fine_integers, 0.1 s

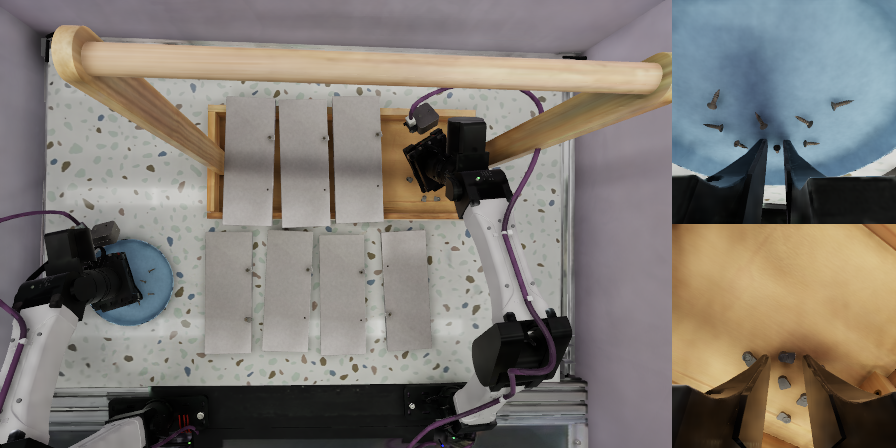R 496 -253 27, 37 23 -90, 51 -86 -1, 26. L 248 350 19, -2 0 -100, 26 -97 -1, 15. Camera 378 -20 900, 1 -6 -100, -2 -100 5
49566,-25340,2683,-28419,-7681,-6448,2589,24806,35044,1898,-31116,-4152,329,1454

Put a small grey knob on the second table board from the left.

49944,-24997,2265,-28384,-7666,-6609,2622,24504,34952,1494,-31101,-4287,437,1410
